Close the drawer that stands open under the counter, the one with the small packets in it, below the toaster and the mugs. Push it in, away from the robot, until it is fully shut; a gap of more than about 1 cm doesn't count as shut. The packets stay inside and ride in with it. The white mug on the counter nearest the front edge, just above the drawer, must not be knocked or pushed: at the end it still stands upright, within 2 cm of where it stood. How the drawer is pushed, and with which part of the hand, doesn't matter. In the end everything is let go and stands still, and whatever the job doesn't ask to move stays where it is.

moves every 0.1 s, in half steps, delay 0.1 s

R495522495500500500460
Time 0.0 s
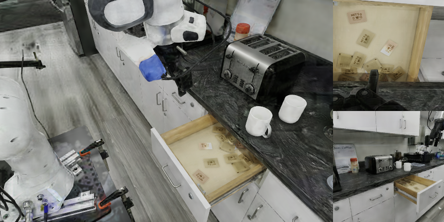C542 R506596376510598519443490582088e386512328

R490542489500500500460
R483582477498502501460
R480612466496502499460
R478636457492504500460
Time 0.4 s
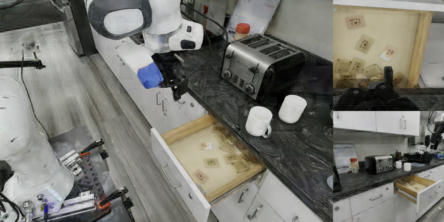C542 R503602376509598519444489582058e386512328

R476648450487504501460
R476650450485504500460
R477650451483506502467
R477650451483506502477
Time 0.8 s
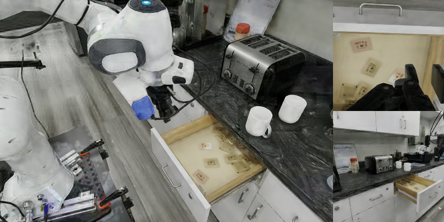C542 R498626369508599513446493584012e390511331

R479652453481508501488
R481654454483508502500
R482654456485508502500
R484656459487506503500
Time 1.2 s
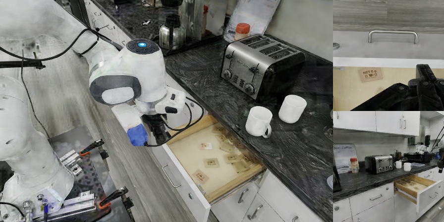C542 R494645364507600506448498585000e400509336

R486658459489506501500
R494658466492504500500
R501658473
R523640491495498497500
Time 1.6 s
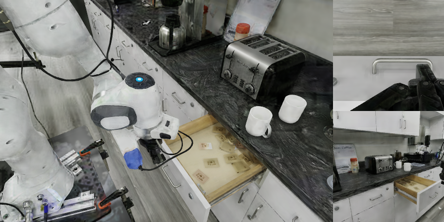C542 R490669359506600504452500587000e422512347

R542624507495498495500
R565594521498498491500
R581568529501498488500
R577540528503498488500
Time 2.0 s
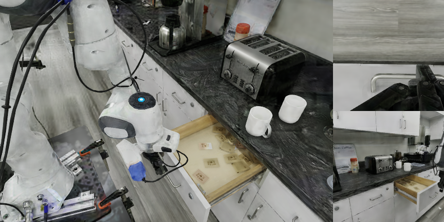C542 R494682361509600501451503587000e440519355

R568522526502500490500
R557512521502500490500
R553506518502500490500
R565504527503500486500
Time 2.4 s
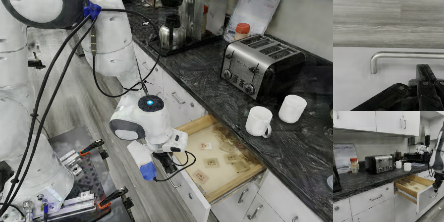C542 R503685365514599503450504587000e449524356

R578504534504500484500
R598504546505500481500
R620504557508500477500
R634504567508500475500
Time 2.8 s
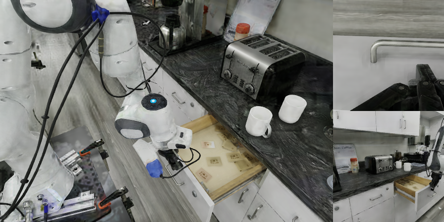C542 R509685369518598504450506586000e451526357

R639502571509500473500
R641502571509500473500
R641502571511500472500
R641502571511500472500
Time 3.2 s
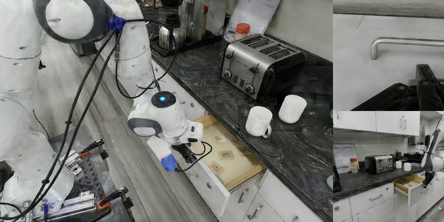C542 R524686377528596507449508586000e457531359

R641500571511500472500
R635500570511500474500
R630500566510500476500
R619500559510500478500
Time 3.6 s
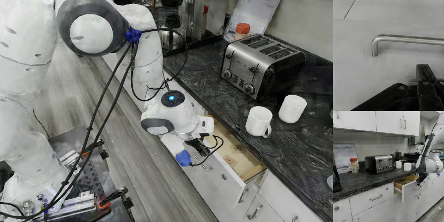C542 R539686386537592511449510586000e463538360

R610498555510502478500
R597498548507502479500
R588498543507502481500
R579498539506500483500
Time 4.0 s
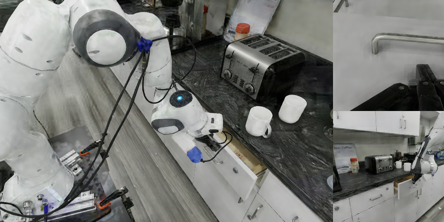C542 R551686392544589514450511586000e467543361

R574498535506500485500
R566498531505500487500
R561496528505502487500
R556496525505502489500
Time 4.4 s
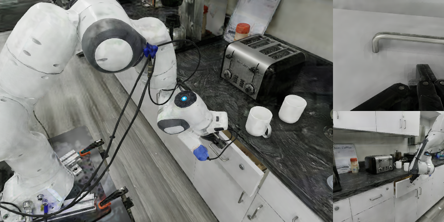C542 R557686396547587516450511586000e469547362

R550496523505502489500
R548496523502502490500
R546496520502502492500
R545496520502502492500
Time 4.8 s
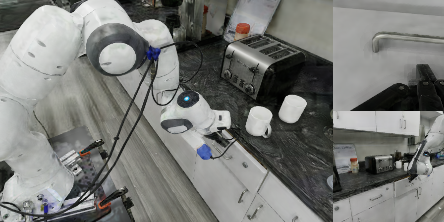C542 R561686398549586517450512586000e471549363

R543496519501502494500
R537496516
R532496512
R528496511
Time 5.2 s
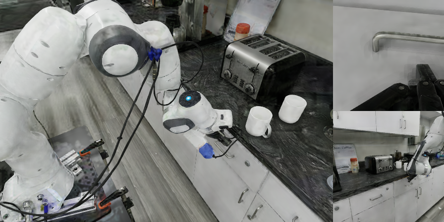C542 R563686399550585517450512586000e471551364

R525496508
R521496507
R517496504
R510496501
